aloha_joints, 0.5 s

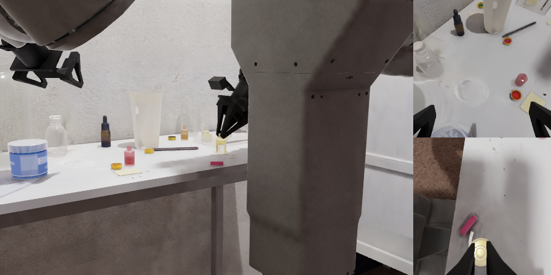R joints -13 -48 63 124 -2 -39 39, 257 23 74, -6 62 -78, 100 9 0, 11. L joints -41 41 31 -121 17 24 59, 360 380 202, 49 -62 -62, -79 -62 0, 89. Camera -575 623 245, 82 -55 -18, -55 -83 0
[-0.712, 0.713, 0.539, -2.119, 0.296, 0.421, 1.038, 0.99, -0.231, -0.834, 1.094, 2.164, -0.039, -0.686, 0.680, 0.12]

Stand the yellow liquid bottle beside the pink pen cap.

[-0.712, 0.713, 0.539, -2.119, 0.296, 0.421, 1.038, 0.99, -0.224, -0.830, 1.099, 2.128, -0.035, -0.655, 0.676, 0.00]
